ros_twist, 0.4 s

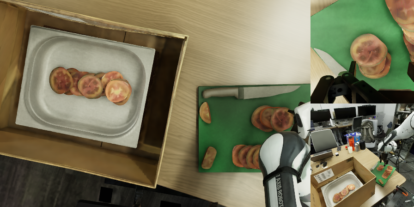R 510 -213 82, -5 20 -98, -95 29 10, 78. Camera 670 83 1256, -13 4 -99, 15 -99 -6

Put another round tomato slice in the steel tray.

twist: {linear: {x: -0.001, y: -0.001, z: -0.001}, angular: {x: 0.00, y: 0.00, z: 0.00}}
gripper: {position: 0.078}
